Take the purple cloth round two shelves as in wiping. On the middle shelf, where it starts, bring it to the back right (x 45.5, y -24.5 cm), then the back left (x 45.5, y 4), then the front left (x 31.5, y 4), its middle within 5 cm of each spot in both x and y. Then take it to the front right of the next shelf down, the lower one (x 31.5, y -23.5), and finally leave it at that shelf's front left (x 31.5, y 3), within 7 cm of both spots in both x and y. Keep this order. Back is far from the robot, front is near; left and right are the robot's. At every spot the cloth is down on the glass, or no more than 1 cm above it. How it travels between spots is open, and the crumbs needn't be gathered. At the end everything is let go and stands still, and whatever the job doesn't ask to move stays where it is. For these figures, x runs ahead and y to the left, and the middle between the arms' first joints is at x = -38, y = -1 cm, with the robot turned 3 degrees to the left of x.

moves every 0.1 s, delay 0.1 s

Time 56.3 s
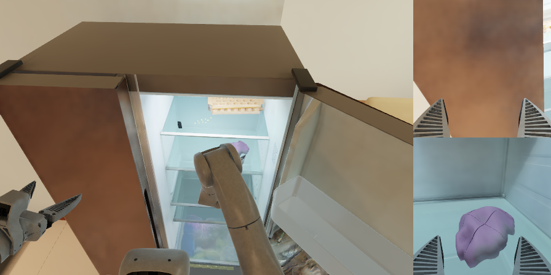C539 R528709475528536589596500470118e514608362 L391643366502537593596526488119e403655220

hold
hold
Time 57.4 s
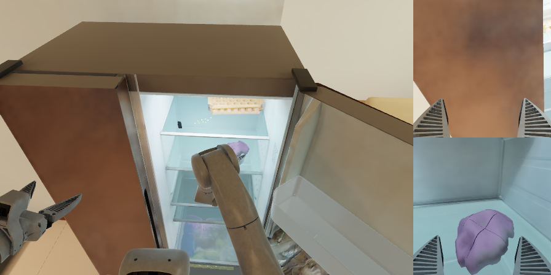C539 R529708477535535587593500462119e512610363 L391643366502537593596526488119e403655220

R506501515500520500500
R508501515500521500500
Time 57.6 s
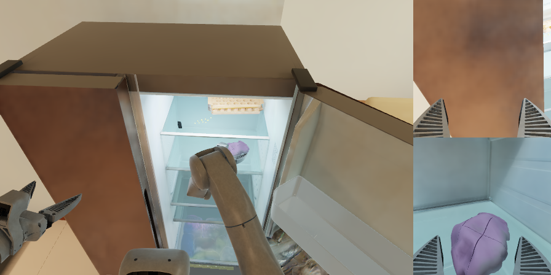C539 R531707481550534579584500446119e510616366 L391643366502537593596526488119e403655220

R511503512500518500500
R510504511500513500500
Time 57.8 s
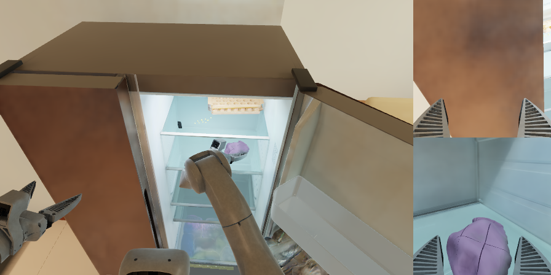C539 R533707483559534573577501437119e508620368 L391643366502537593596526488119e403655220

R509504508500506499500
R505504506
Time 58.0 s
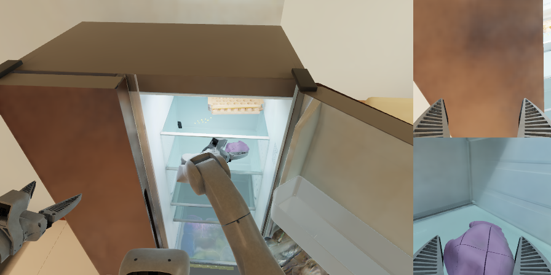C539 R535707485565534568572501431119e509625370 L391643366502537593596526488119e403655220

R503502502e513505506
R502501501e513503505
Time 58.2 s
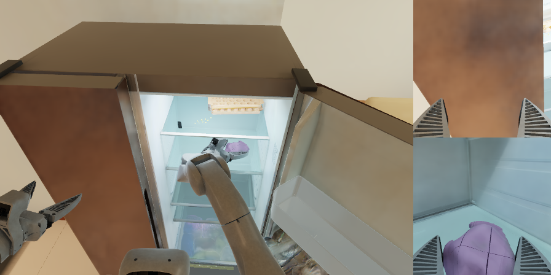C539 R535707486565533568573500431119e509626371 L391643366502537593596526488119e403655220

R506503498
R503502499
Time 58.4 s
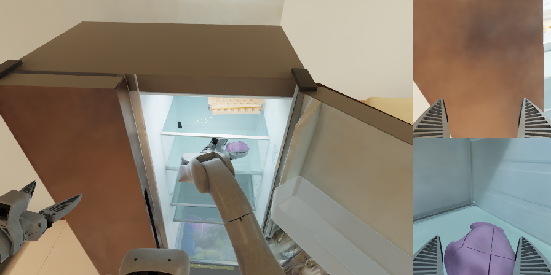C539 R536708486565533568572500431119e512627372 L391643366502537593596526488119e403655220

hold
hold
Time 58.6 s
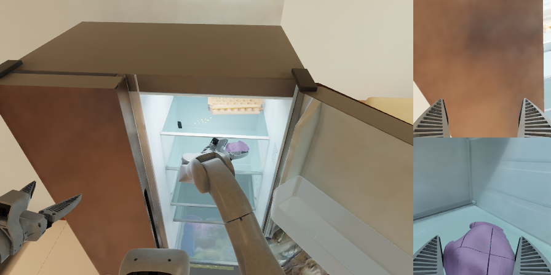C539 R536708486565534568572500431119e512627372 L391643366502537593596526488119e403655220

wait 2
R501500500499501500460
R501500500499501500460
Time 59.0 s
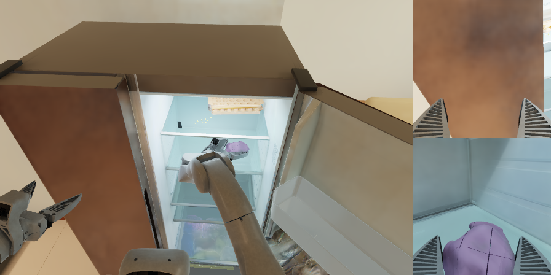C539 R536708486566534568572500430100e512627372 L391643366502537593596526488119e403655220

R500500501500500500460
R500500500500500500460
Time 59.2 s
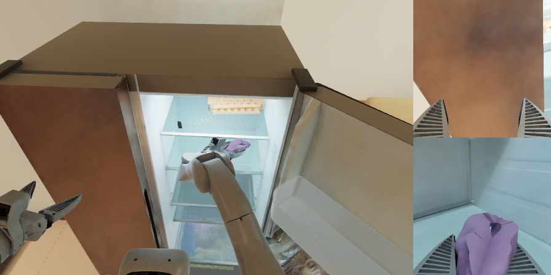C539 R536708486566534568572500430070e512627372 L391643366502537593596526488119e403655220

R500501500500500500460
R500502498499500500460
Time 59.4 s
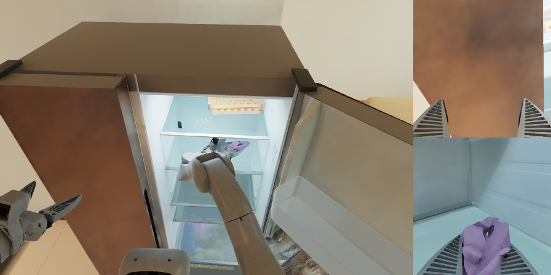C539 R536707486565533568572500431049e512627372 L391643366502537593596526488119e403655220

R500503498499500500460
R500503498499500501460
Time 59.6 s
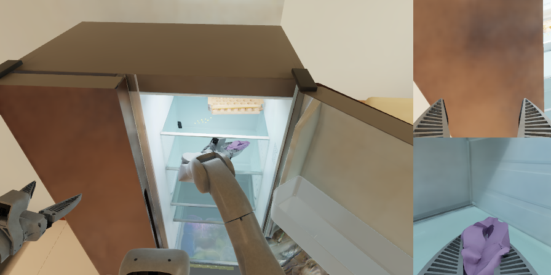C539 R536707486565533568572500431049e512627372 L391643366502537593596526488119e403655220

R500502498499500501460
R500502498
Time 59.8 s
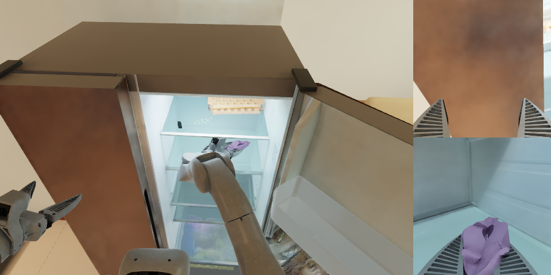C539 R536707486565533568572500431048e512627372 L391643366502537593596526488119e403655220

R499503498
R499503498
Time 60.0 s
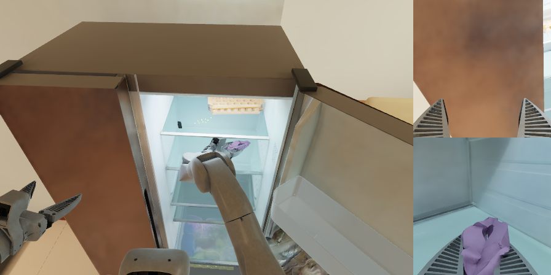C539 R536707486565533568572500431048e512627372 L391643366502537593596526488119e403655220

R499503498
R499503498
R499503498
R499503498
R499503498
R499503498
R499503498
R499503498
R499503498
R499503498
R499503498
R502503503499498501490
R504503507499496501490
R510503516500490501490
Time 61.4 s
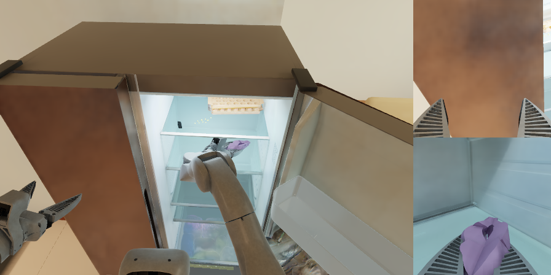C539 R537707488564534569574501432048e514626372 L391643366502537593596526488119e403655220

R516503524500486501490e537490503
R523503528500487502490e540495504
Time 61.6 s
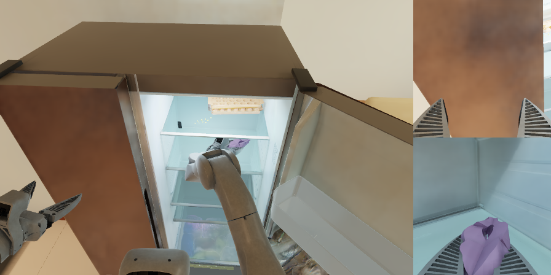C539 R539707494554533577582501442048e520624372 L391643366502537593596526488119e403655220

R526503532501490503490
R515503530501492502490
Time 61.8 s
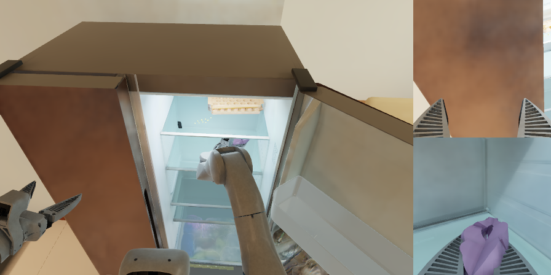C539 R543707500547533582586503449048e527624373 L391643366502537593596526488119e403655220

R503504527501493502490
R484503519501493501490
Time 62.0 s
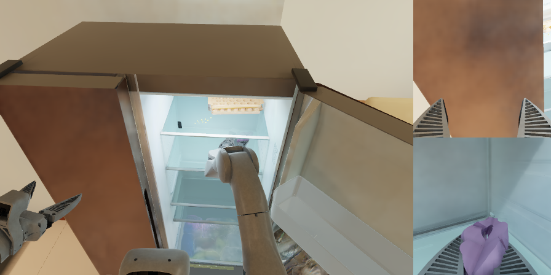C539 R544707505544533584588505452048e530625374 L391643366502537593596526488119e403655220

R470503513500492501490e491503501
R451503509500488501490e485498499
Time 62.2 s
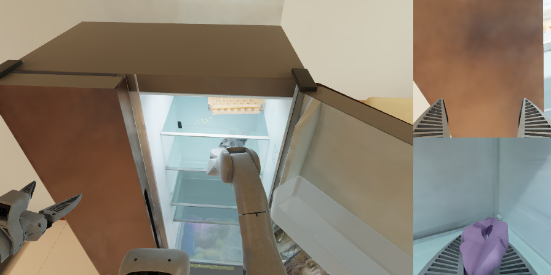C539 R539707509538532587591506458048e529626374 L391643366502537593596526488119e403655220

R442503505499487501490
R438503502499487501490
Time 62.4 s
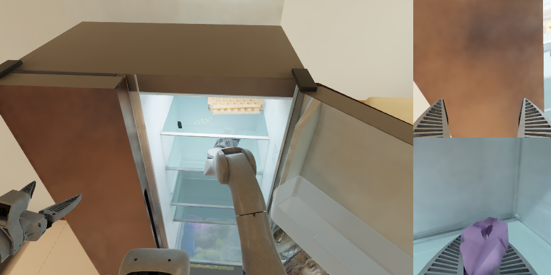C539 R528707511530532590594507466047e527626374 L391643366502537593596526488119e403655220

R435503503499486501490
R435504503499487501490
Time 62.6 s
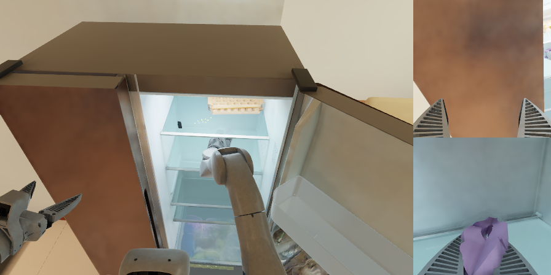C539 R519707511523532592596508473047e525626374 L391643366502537593596526488119e403655220

R434504503499487501490
R434504503499487500490e480505499
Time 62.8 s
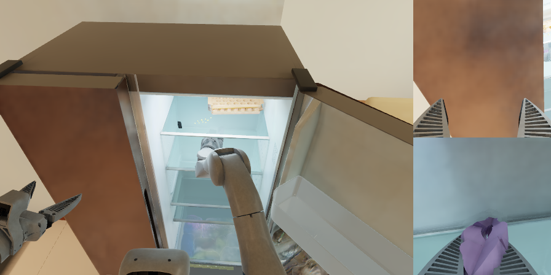C539 R507707512515533593598508481047e523626374 L391643366502537593596526488119e403655220

R435504503499488500490e479506499
R440504500499490500490
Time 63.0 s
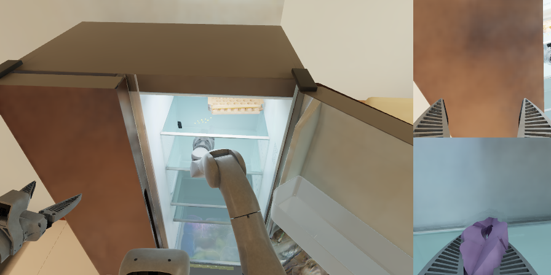C539 R491707513505533594599508492047e518628374 L391643366502537593596526488119e403655220

R445504498499491500490
R455504487499491500490
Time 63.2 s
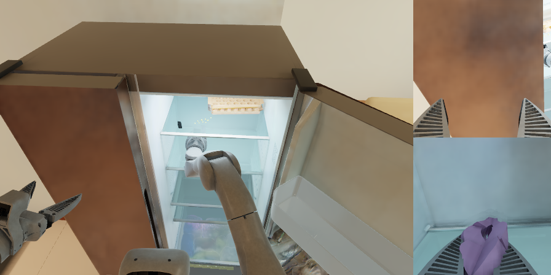C539 R483707513501533594600509496047e516628374 L391643366502537593596526488119e403655220

R465505477499492500490
R480504462499492499490
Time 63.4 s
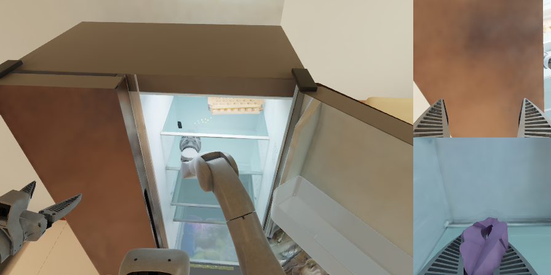C539 R475707511496533594600509501047e515627373 L391643366502537593596526488119e403655220

R489504450498491498490
R498504442497492498490
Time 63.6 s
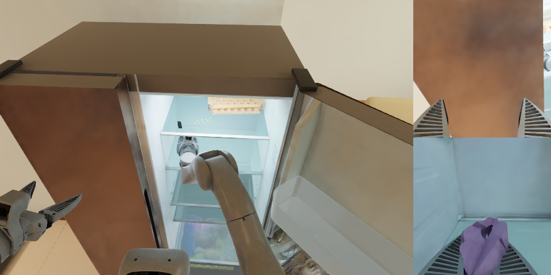C539 R471707503490532594599509507047e514623371 L391643366502537593596526488119e403655220

R501504439497493498490
R503504444497495498490e491471479
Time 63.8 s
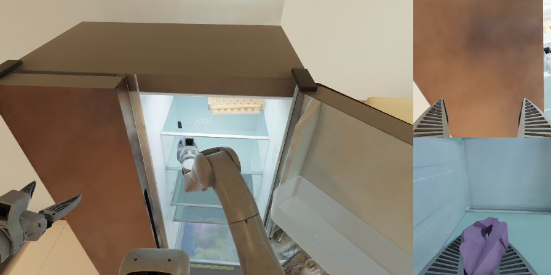C539 R471707491485534593599508513047e514616367 L391643366502537593596526488119e403655220

R504503450497497498490e489475479
R503495458498498498490
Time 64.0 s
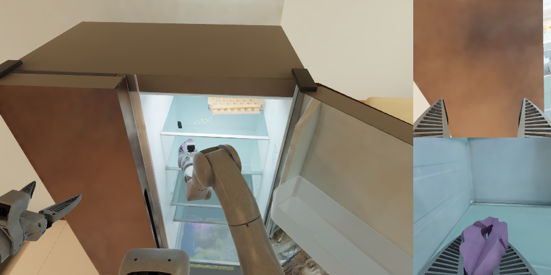C539 R472707481483535592599507515047e513610363 L391643366502537593596526488119e403655220

R505488465
R506482475499500500490
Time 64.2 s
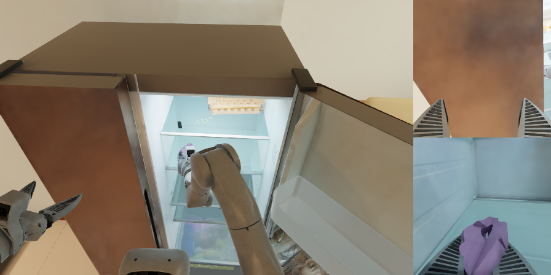C539 R472706472482537591598506517046e513606360 L391643366502537593596526488119e403655220

R505477482
R504482489500501501462
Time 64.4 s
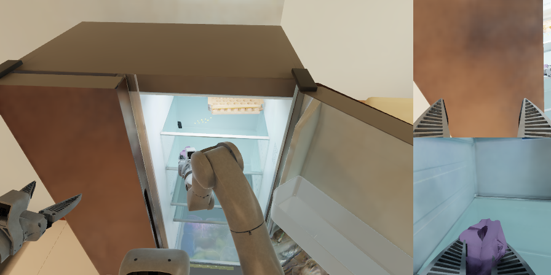C539 R474703466482538591598506517039e514601356 L391643366502537593596526488119e403655220

R502486495500501501461
R501491499501501501461
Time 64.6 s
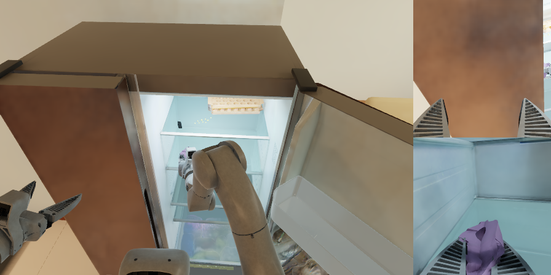C539 R474701465482538591598507517039e514599354 L391643366502537593596526488119e403655220

R501494501
R501495502
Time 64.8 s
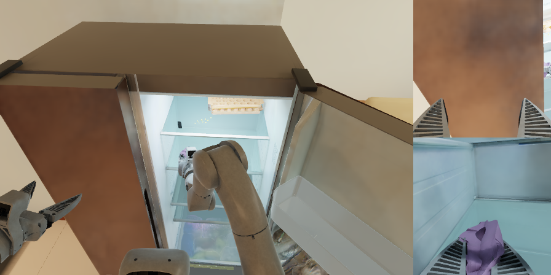C539 R474700464482538591598507516039e515598353 L391643366502537593596526488119e403655220

R500497501
R500497501
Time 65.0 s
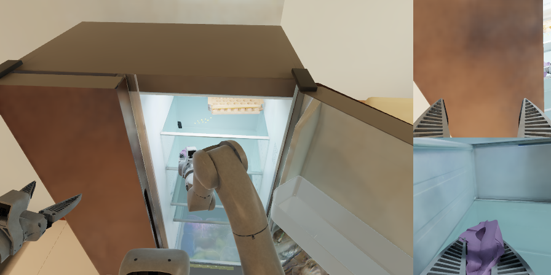C539 R474700464482538591598507516039e515598353 L391643366502537593596526488119e403655220

R500497501
R500498501
R500498501
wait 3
R501499496
R503499491499500500490
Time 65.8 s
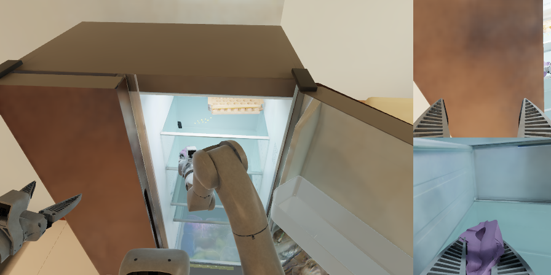C539 R474699464482537591598508516039e515598353 L391643366502537593596526488119e403655220

R506500478497500500490
R508500469497501501490
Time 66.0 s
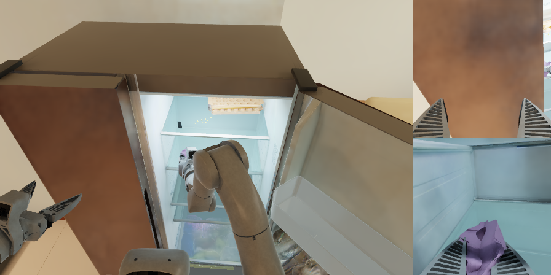C539 R475699462483538591598508516039e515597352 L391643366502537593596526488119e403655220

R512500456496501500490
R514499447495501500490
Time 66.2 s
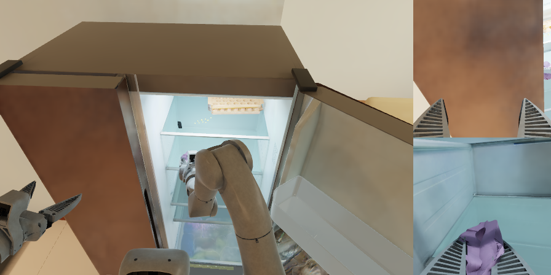C539 R476700454483541590599509515039e517594349 L391643366502537593596526488119e403655220

R518501444495502500490
R519503444495503499490e505483475
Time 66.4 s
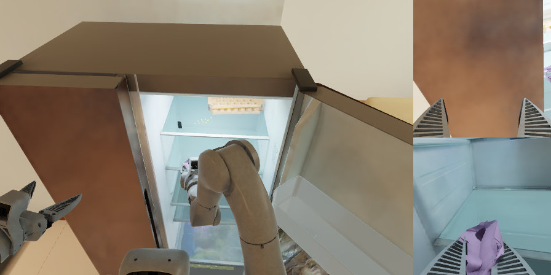C539 R480700440484545588599510513039e519590344 L391643366502537593596526488119e403655220

R520516454494503499490e499494490
R519526465495502499490
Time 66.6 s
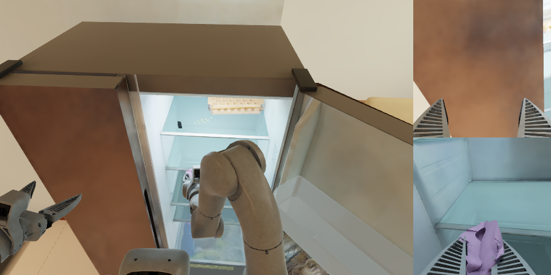C539 R484703430487549586599509510039e519588342 L391643366502537593596526488119e403655220

R520545478493505497490
R521561486491507496490
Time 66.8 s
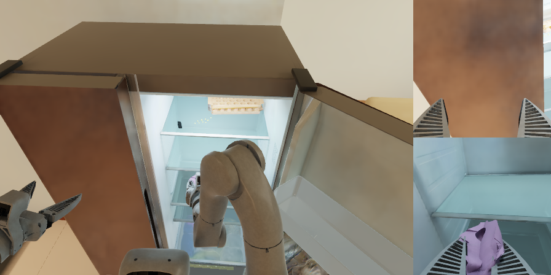C539 R487707426489551586599509507039e519590344 L391643366502537593596526488119e403655220

R522569493489510496490
R523573495488512495490e472539530
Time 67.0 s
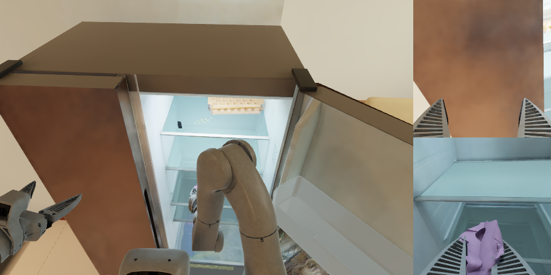C539 R492719425496556583600507501039e516597352 L391643366502537593596526488119e403655220

R524574498489514496490e472543528
R522573501491514497490
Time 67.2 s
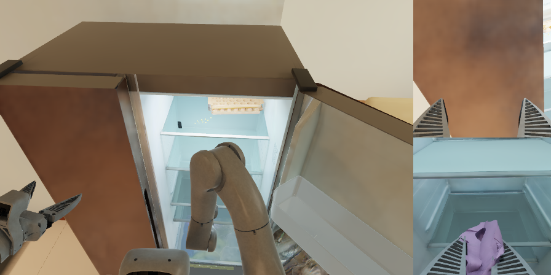C539 R497732425506562579599503490039e512605358 L391643366502537593596526488119e403655220

R528567510493515498490
R532560518495515499490
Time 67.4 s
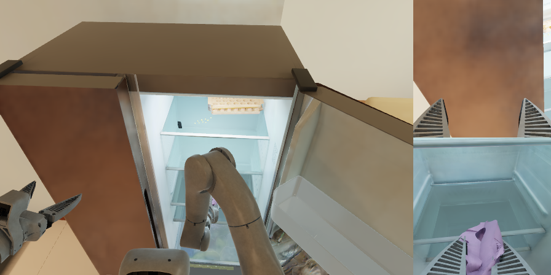C539 R505748428518566573597500476039e509617365 L391643366502537593596526488119e403655220

R535546530499516499490
R537535538502516499490e510544521
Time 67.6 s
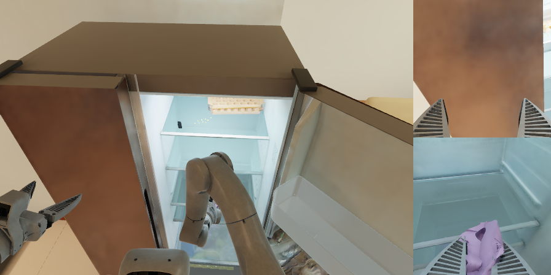C539 R510755433525566571595500468039e509623369 L391643366502537593596526488119e403655220

R535524542505515498490e509542518
R533519543506515497490
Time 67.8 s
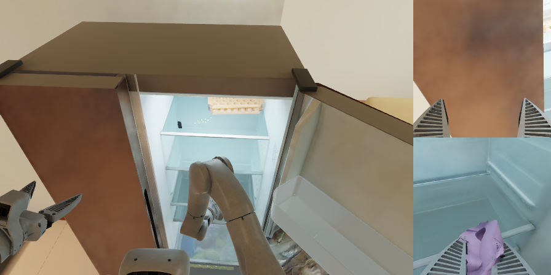C539 R521761445536562569589500454039e511633374 L391643366502537593596526488119e403655220

R530516542506512496490
R526515541506509495490
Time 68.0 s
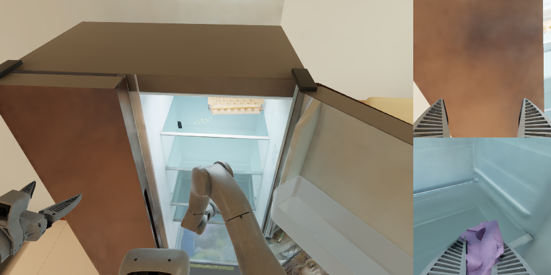C539 R527762452544558569584500446039e511639375 L391643366502537593596526488119e403655220

R522519535506507496490
R516523530506505497490e508551506
